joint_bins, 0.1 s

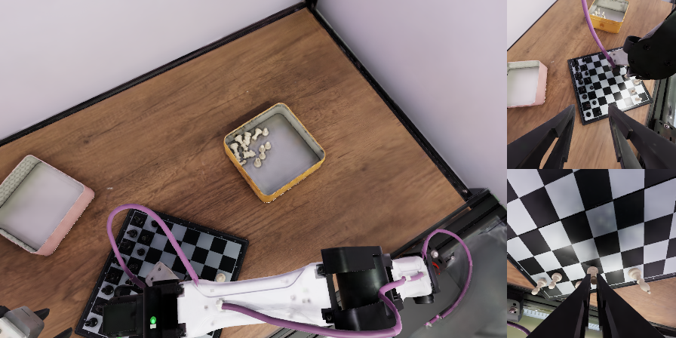R joints 66 130 109 -69 0 42, 179 96 50, -1 0 -100, 41 -91 0, 7. L joints 18 78 69 -76 42 81, 258 272 204, 27 -61 -75, -91 -42 1, 43. Camera 152 -9 750, 29 -19 -94, -52 -86 2

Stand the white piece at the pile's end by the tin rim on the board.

128 128 128 128 128 128 5 128 128 128 128 128 128 129
